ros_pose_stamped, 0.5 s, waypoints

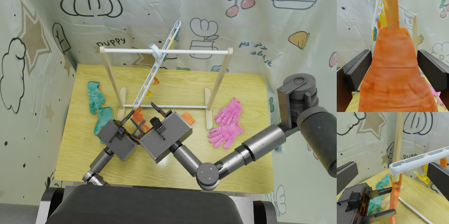R 349 82 370, 70 69 -18, 70 -71 0, 79. L 376 122 245, 73 -60 33, -63 -77 1, 52. Camera 64 -18 1148, 36 2 -93, 6 -100 0
right_pose: {position: {x: 0.3488, y: 0.0818, z: 0.3702}, orientation: {x: -0.709, y: -0.292, z: -0.594, w: 0.243}}
right_gripper: {position: 0.0790}
left_pose: {position: {x: 0.3764, y: 0.1216, z: 0.2448}, orientation: {x: 0.548, y: -0.193, z: 0.766, w: 0.275}}
left_gripper: {position: 0.0523}

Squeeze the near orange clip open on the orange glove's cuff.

right_pose: {position: {x: 0.3459, y: 0.0807, z: 0.3767}, orientation: {x: -0.708, y: -0.292, z: -0.594, w: 0.245}}
right_gripper: {position: 0.0796}
left_pose: {position: {x: 0.3816, y: 0.1195, z: 0.2378}, orientation: {x: 0.548, y: -0.190, z: 0.768, w: 0.272}}
left_gripper: {position: 0.0673}
